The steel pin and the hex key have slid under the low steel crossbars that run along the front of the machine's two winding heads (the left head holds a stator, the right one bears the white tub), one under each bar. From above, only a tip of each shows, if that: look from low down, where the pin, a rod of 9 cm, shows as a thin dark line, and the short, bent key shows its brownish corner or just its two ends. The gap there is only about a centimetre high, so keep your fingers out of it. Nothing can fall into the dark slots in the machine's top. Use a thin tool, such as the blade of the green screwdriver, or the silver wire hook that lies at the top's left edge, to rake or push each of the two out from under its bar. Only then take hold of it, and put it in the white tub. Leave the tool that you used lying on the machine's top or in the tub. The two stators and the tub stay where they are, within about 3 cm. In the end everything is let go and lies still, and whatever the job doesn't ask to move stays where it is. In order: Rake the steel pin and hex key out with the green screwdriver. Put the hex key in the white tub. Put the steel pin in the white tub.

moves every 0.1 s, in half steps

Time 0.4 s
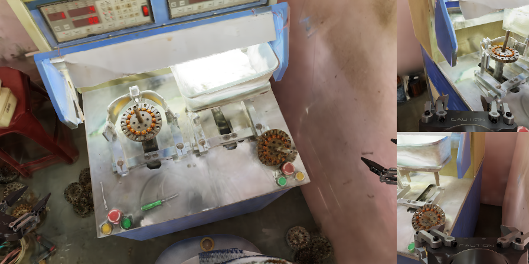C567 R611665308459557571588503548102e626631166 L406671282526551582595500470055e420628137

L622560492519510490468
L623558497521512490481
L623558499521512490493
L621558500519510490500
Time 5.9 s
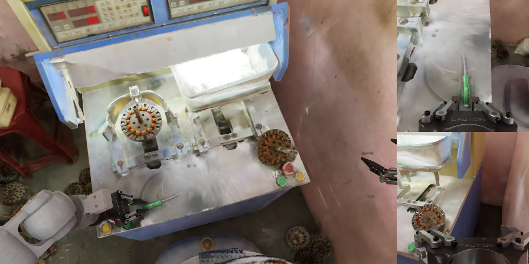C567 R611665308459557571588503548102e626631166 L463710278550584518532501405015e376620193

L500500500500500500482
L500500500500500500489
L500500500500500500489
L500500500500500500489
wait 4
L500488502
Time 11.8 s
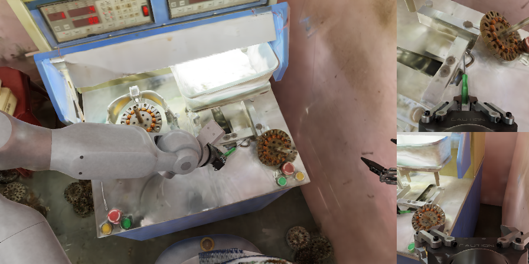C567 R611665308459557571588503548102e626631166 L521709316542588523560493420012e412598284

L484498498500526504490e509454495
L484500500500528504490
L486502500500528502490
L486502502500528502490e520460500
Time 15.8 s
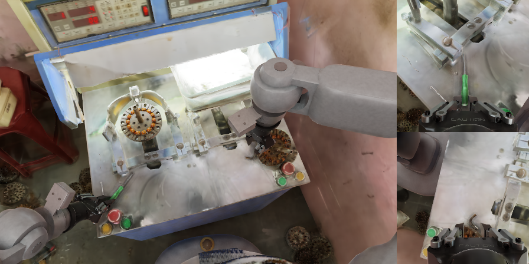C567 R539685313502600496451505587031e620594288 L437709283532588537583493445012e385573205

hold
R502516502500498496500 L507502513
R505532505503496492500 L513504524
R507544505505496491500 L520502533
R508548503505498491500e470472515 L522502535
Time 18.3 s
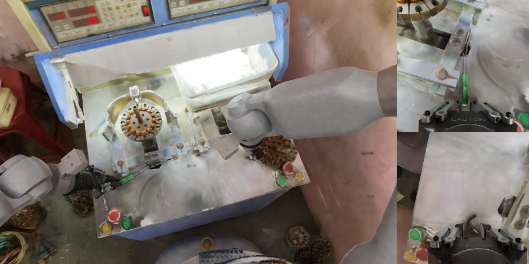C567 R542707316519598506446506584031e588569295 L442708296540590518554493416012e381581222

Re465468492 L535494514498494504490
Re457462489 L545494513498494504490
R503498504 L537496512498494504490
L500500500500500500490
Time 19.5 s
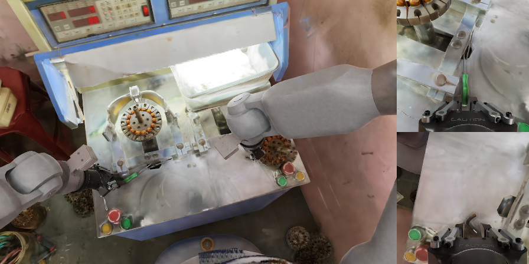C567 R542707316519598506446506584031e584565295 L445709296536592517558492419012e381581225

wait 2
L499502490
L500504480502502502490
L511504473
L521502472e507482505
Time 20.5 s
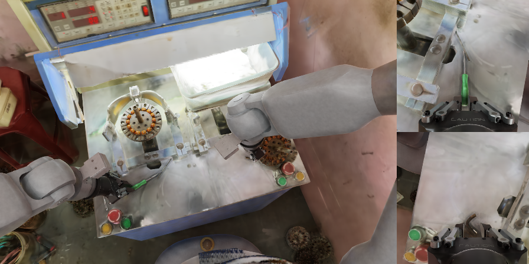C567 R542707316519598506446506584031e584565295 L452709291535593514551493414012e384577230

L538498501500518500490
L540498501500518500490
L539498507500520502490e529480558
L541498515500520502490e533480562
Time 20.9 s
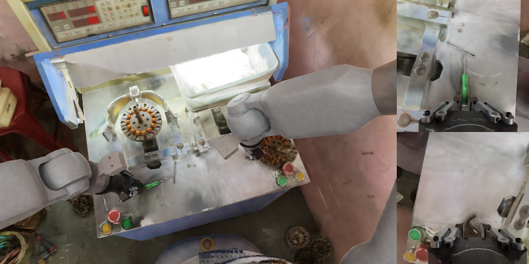C567 R542707316519598506446506584031e584565295 L461709291536593508539493408012e389574241

L538500523500518500490
L539500527500516500490
L529500526500512500490
L524498521500508500490
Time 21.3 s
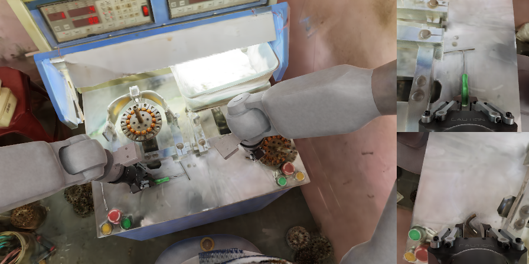C567 R542707316519598506446506584031e584565295 L468709296537593504529493405012e393573250

L500498504500494500490
L479496489502484500490
L463496471500468498490
L456494461500458496490
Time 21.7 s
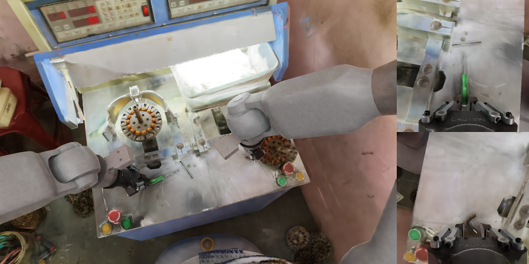C567 R542707316519598506446506584031e584565295 L463708294535593512545494411012e389574242

L462498465498456496490
L475500475498456498490e479506439
L480502485500460498490e492496463
L484504486500464498490
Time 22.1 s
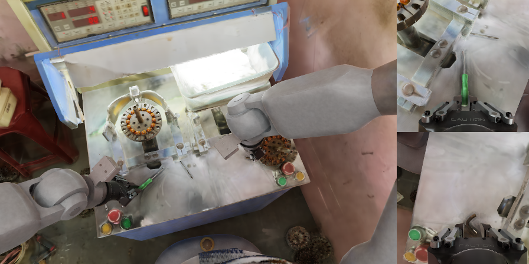C567 R542707316519598506446506584031e584565295 L456708290531592523570494429012e384576229

L487504490500472500490
L495502493498484500490e504490498
L498500498498492498490e509484509
hold
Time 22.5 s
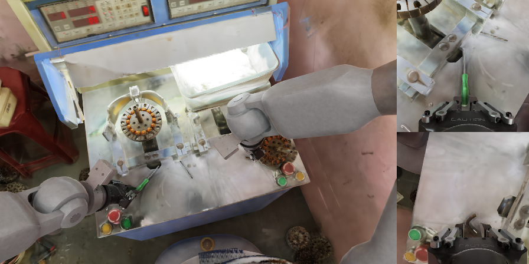C567 R542707316519598506446506584031e584565295 L455708289529592525578493437012e384576228

hold
hold
hold
L504496500498506504490
L506490503493512505490
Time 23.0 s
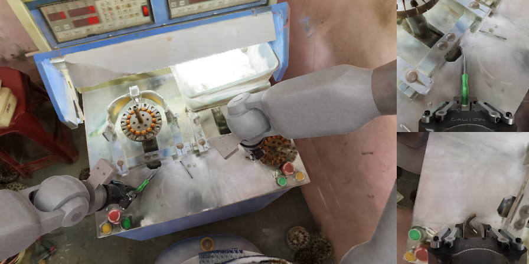C567 R542707316519598506446506584031e584565295 L455708289528593524577493437012e385575229

L511476509487522510490e556436567
L512468516482530518490e586412591
L521468531481536522490
L530472538481536522490
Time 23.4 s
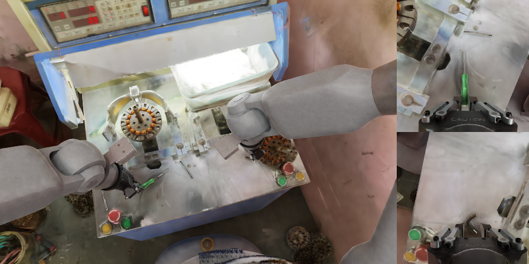C567 R542707316519598506446506584031e584565295 L460702291519598502561490421012e403560248

L540474553483536524490e642442608
L545476560483536524490e665448604
L540482557487532523490
L534486550492524519490
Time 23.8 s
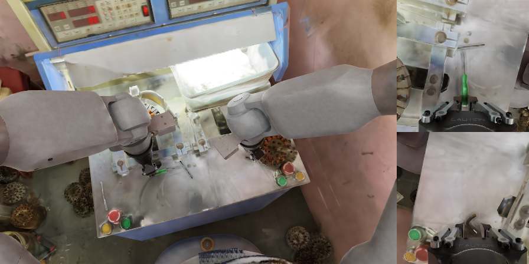C567 R542707316519598506446506584031e584565295 L467698299503599488544488411012e428552265

L528492536495516511490e595488533
L521498527499512508490e578488519
L502506516499506506490
L499514508
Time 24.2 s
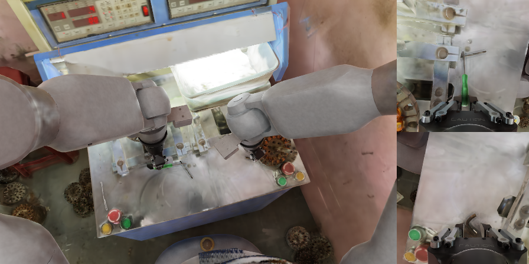C567 R542707316519598506446506584031e584565295 L471698304496599485536488408012e443551271

L500510504
L498504504
L486502500
L474502495
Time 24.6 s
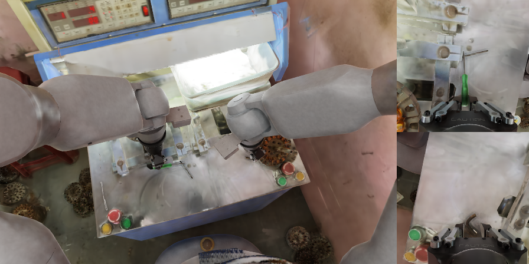C567 R542707316519598506446506584031e584565295 L470699304496599486536488407012e442552271

L465500488e491490487
L463500486e490490485
L462500481
L464502478
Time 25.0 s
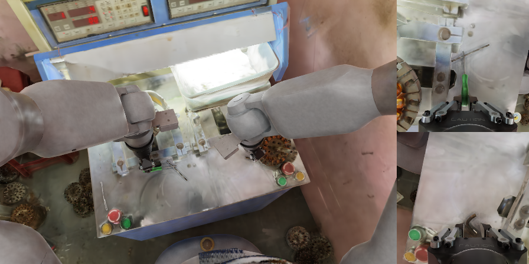C567 R542707316519598506446506584031e584565295 L462699301496599485536488407012e439550268

L471502474
L475502471500504500490
L483500472
L489500475500504500490
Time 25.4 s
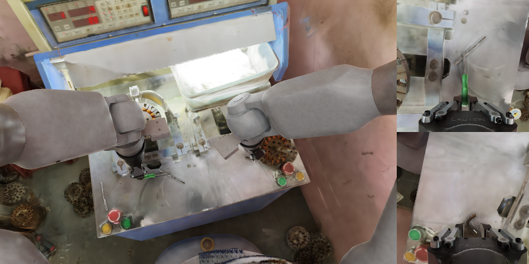C567 R542707316519598506446506584031e584565295 L458699296495599486534488407012e436549265

L493500487
L497502496
L498500500
Le508498501
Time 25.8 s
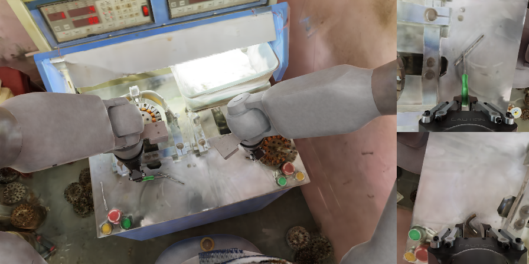C567 R542707316519598506446506584031e584565295 L458699295495599486533488406012e436548265

hold
hold
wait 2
R502504500
R504508500
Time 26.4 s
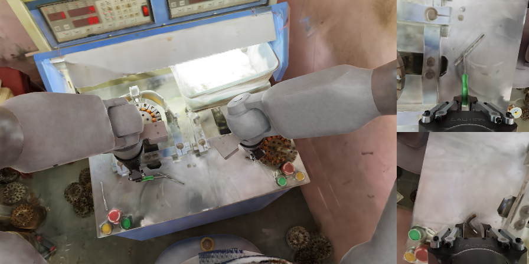C567 R542707316519598506446506584031e584565295 L457699295495599486533488406012e437548264

R504510500e476488497
R504508500e470482496
R505504505
R504508502
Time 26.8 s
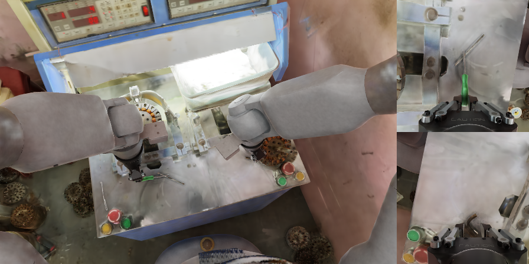C567 R543709316519598506446505584031e581564295 L457699295495599486533488406012e437548264

R500510500
R500510498e476494501
R502506500e478490497
R504500502
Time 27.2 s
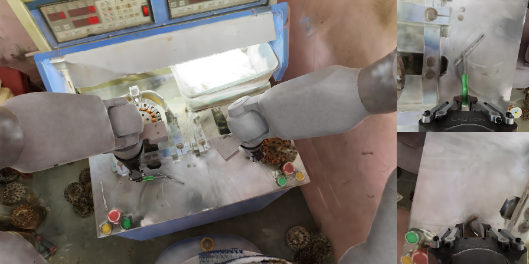C567 R543710316519598505446506584031e578563295 L457699295495599486533488406012e437548264

hold
hold
hold
R498500500502498500469 L500490500
R498502500502498500469 L500478500
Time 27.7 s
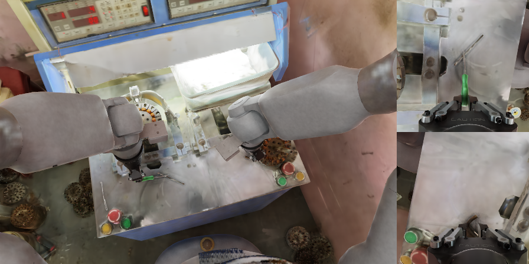C567 R543710316519598506446505584021e578563295 L458698295495599486533488406012e436547263

R500502498500500500480 L490486497505500495490
R500502500500500500480 L483500490508500487490
R500502500500500500480e486492498 L467518476511498475490
Re484492496 L457530471516498466490
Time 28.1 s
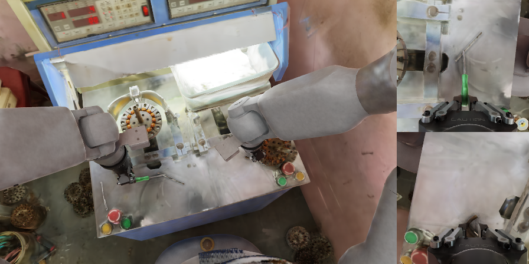C567 R543711316519598506446505584021e577562294 L453699293509599494531491405012e424548255

R494478497498500502490 L454536462516496464490
R489456493497502506490 L458536465516498464490
R486450496499504508490 L467532476514498469490
R489458495497502506490 L476528485509496477490
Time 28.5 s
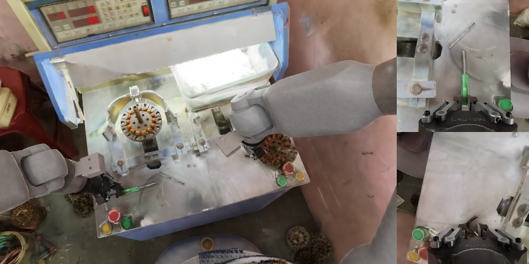C567 R541703315516599504447505585021e579558290 L446705287533594504529494405012e403556243

R492478497 L486528498506498485490
R496492500 L492534501505498489490
L496522502503500494490e474528495
L496508502e487514494
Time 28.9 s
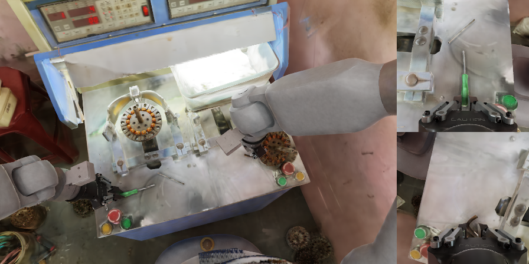C567 R541701315515599504447505585021e580556289 L444710286539592507529494405012e397562241

L497500506
hold
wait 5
R498478504497504506490 L500500500500500500514
R495456507495508511490 L500500500500500500511
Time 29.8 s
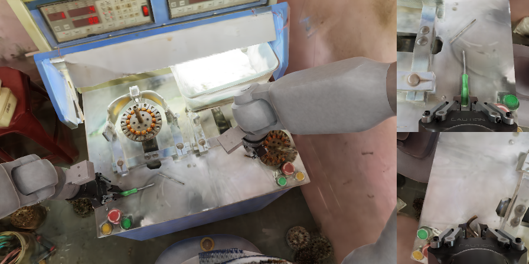C567 R540698314512599501448505585021e584555286 L444710287539592507529495405017e397562241

R494416519494516519490 L500500500500500500508
R491388521491520525490
R491372529492522529490 L500482500
R491372529492522531490 L500464500
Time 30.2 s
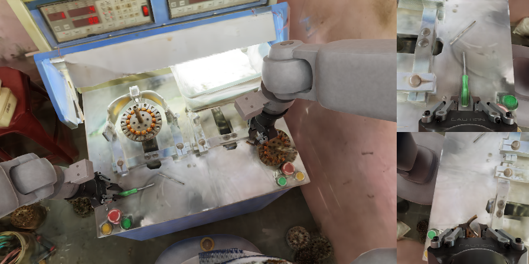C567 R538676316493599492460504591021e599551274 L444708287539592507529495405022e397561240

R491372529494524532490 L510460501502504500500
R491370529496524530490e579516445 L518466502500510502500
R491380529497520528490e565520457 L541478509500524502500
R488392531499518528490 L560488519503534504500e519500543
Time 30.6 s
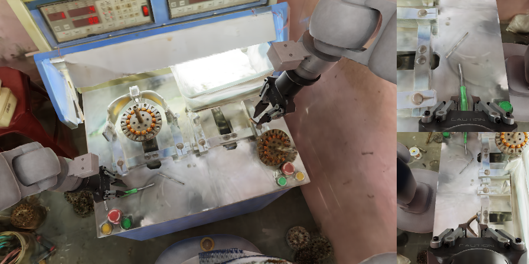C567 R535651320470595490474502596021e612553264 L450702289539592503517496402022e402557241

R486410549500514520490 L584492526505546505500e529504564
R480424564500512516490 L599490530505556505500
R474450582501510508490 L593490529505552505500
R475472592502506502490 L581492528505546505500
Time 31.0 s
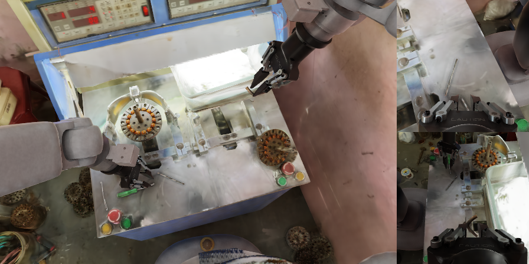C567 R531637333461592492481500598021e610553267 L469700294534594492481499402022e411558256

R470488597 L565514526504538502500e538520567
R472496599500502498490 L553532526502532500500e530536568
R476508586 L536534518500520500500
R479514574502502496490 L524528517502514500500
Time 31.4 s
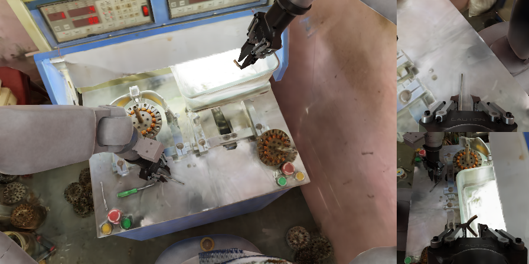C567 R525637351462592493482500598021e598555279 L478706298532594487461500408022e417562268

R488536551 L511516509500508500500
R490552535 L503504504
R498572518
R501582506
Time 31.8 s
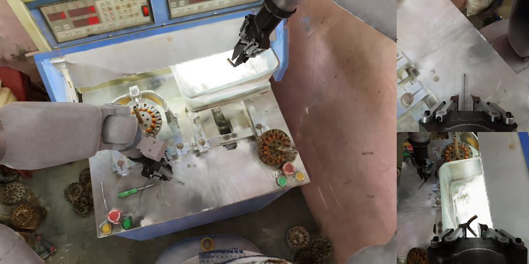C567 R523648357462592494482499598021e594559286 L479707299531594486459500409022e419564270

R504568497
R505550495
R500524498
R502510498
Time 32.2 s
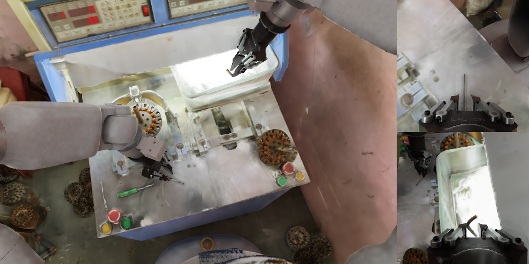C567 R523656357463593494482500598021e595562287 L479707299531594486459500409022e419564270

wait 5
L500504498
L500508498
L500510500
L498510500
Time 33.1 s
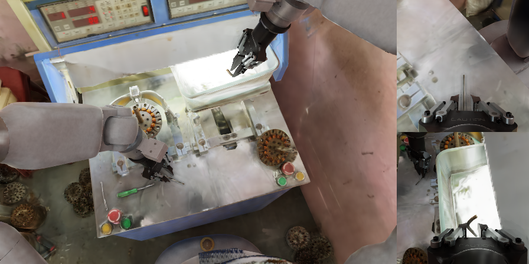C567 R523656357463593494482500598021e595562288 L480709298531594485459500409022e419565271

L498510502
L498510502
L498510502
L496508503
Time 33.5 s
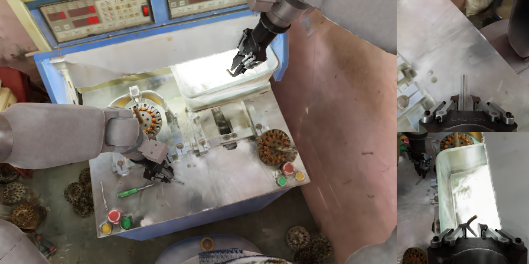C567 R524656357463593494482499598021e595562288 L480710298532594485459500409022e419566272

L496508503
L498506504
L498504502
L500500500
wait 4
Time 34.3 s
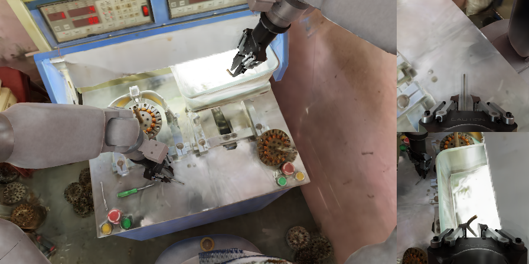C567 R524656357463593494482499598021e595562288 L480711298531594486459500409022e419566273

R500500500500500500514 L498502502500500500479
R500500500500500500507 L496504502500500500479
R502476500 L496504502500500500488
R504452500 L496502502
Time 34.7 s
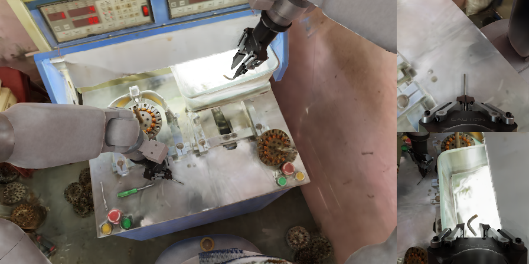C567 R524654356463593493482500598028e595561287 L480711298531594486459500409003e419566273

R508424503 L496502502
R510410503 L496502502
R525416497 L496480502
R540432489500500504500 L496458502
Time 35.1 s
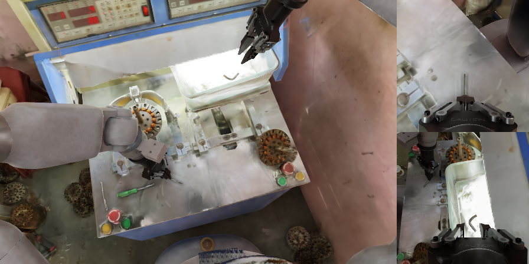C567 R528638355463593493481500598028e597557282 L479708299531594486459499409003e419565271

R565456478499500506500 L502452502
R580474471499502506500 L504460498
R592484459497502506500 L504476497
R596486455499500508500 L504490498
